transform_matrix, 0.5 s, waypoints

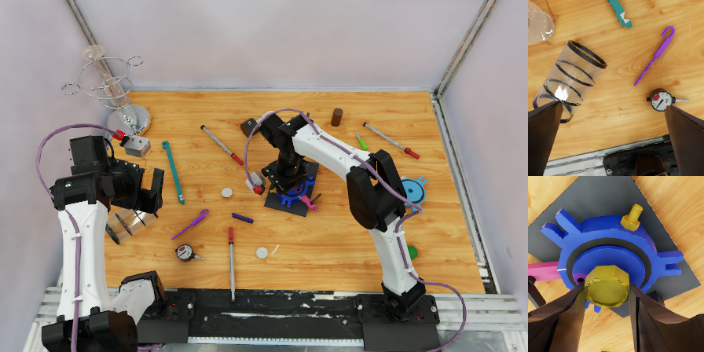R 343 -47 60, -7 12 -99, 81 59 1, 39. L 218 325 204, 55 -15 -82, -26 -97 1, 93. Camera -163 7 962, 50 3 -86, 2 -100 -2
right matrix: -0.586 0.807 -0.072 0.343 0.799 0.590 0.118 -0.047 0.138 0.011 -0.990 0.060; gripper: 0.039
left matrix: 0.795 -0.257 0.550 0.218 -0.208 -0.966 -0.151 0.325 0.570 0.005 -0.821 0.204; gripper: 0.093

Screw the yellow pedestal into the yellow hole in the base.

right matrix: 0.260 0.965 0.044 0.347 0.955 -0.263 0.137 -0.046 0.144 0.006 -0.990 0.058; gripper: 0.000
left matrix: 0.796 -0.256 0.549 0.218 -0.208 -0.967 -0.149 0.325 0.569 0.004 -0.822 0.204
